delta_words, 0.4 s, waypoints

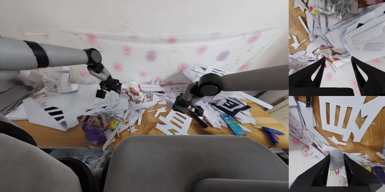R 197 407 304, -11 93 35, -50 26 -83, 38. L -202 372 410, 5 98 21, -96 -1 28, 73. Base. Camera 588, 0 71 70, 100 -1 0

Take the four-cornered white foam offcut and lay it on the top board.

R left 70 up 31 away 38 tipaway 8 ccw 16 tipright 1 close 12 L right 50 up 45 near 27 tipaway 8 cw 21 tipleft 7 open 1 B500500500
